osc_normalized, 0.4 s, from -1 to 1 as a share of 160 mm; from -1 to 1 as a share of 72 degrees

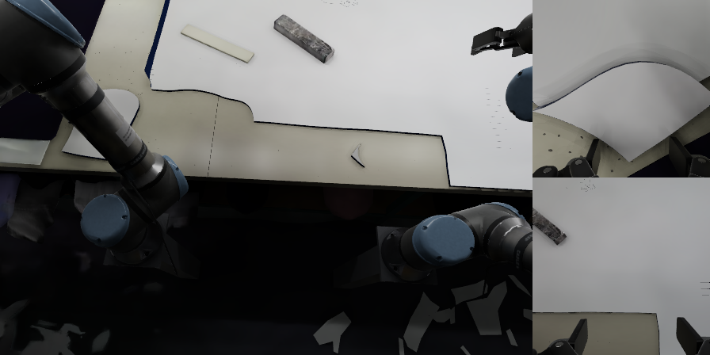R 378 -457 426, 48 0 -87, 0 -100 0, 88. L 466 720 14, 0 0 -100, -87 49 0, 70. Camera -178 25 955, 39 0 -92, 5 -100 2

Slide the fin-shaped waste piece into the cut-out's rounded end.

[0.000, 0.000, 0.000, 0.000, 0.000, 0.000, -1.00, -0.023, -0.043, 0.027, 0.000, 0.000, 0.000, -0.59]
